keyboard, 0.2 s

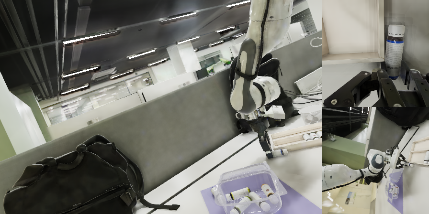R 326 400 845, 0 100 0, -47 0 -88, 22. Camera 415, -2 6 100, 93 37 0

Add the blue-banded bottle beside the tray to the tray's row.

> a5 r12 s5 x22
